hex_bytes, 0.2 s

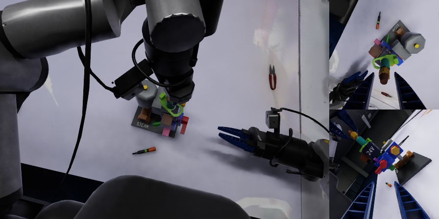R 173 655 183, -95 -5 29, 16 74 65, 40. L 16 486 233, 2 100 -1, -46 2 89, 41. Camera 776, 0 93 37, 100 0 0

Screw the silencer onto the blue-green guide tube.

8008008008008008009A68047FD82F800800800987
